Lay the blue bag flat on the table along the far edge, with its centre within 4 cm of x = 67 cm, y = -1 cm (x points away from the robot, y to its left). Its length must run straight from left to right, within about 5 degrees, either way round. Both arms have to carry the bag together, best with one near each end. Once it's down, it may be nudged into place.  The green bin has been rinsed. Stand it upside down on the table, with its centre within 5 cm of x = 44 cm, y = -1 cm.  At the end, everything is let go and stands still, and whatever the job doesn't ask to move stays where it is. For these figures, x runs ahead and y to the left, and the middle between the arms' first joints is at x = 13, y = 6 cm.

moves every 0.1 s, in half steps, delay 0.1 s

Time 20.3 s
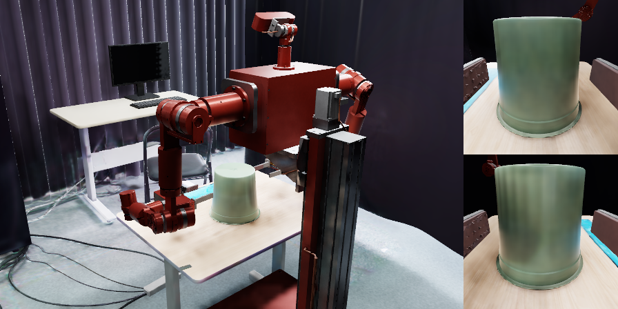C520 R534672674424500435435499576090e614646668 L475671624577499564564501423090e450648522

hold
hold
hold
hold
hold
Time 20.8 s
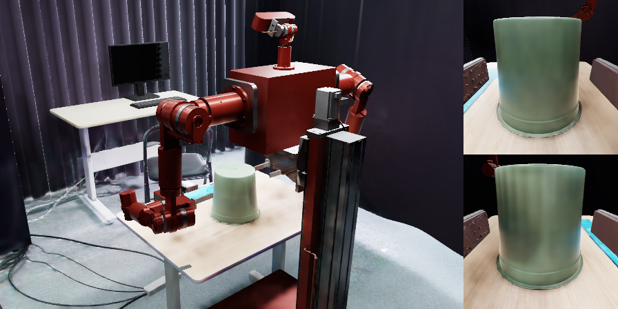C520 R534672674424500435435499576090e614646668 L475671624577499564564501423090e450648522

hold
hold
hold
hold
hold
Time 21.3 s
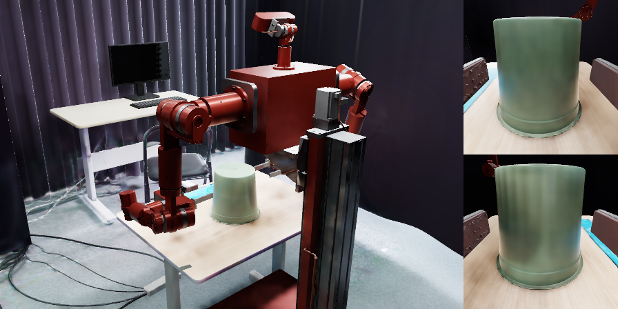C520 R534672674424500435435499576090e614646668 L475671624577499564564501423090e450648522

done
